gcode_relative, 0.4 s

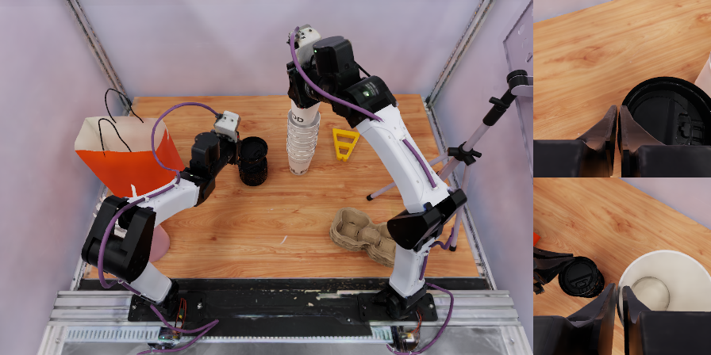R 424 -30 371, 74 49 -47, 55 -83 0, 5. L 434 120 165, 89 -39 -25, -40 -92 0, 3. Camera -166 22 945, 52 2 -85, 0 -100 -2

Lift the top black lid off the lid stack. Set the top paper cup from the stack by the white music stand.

T1 G91 G1 X-2.2 Y-0.9 Z10.3 A0.4 B-0.6 C0.0 S2.3
T2 G91 G1 X0.4 Y-0.2 Z0.4 A0.0 B0.0 C0.0 S0.0
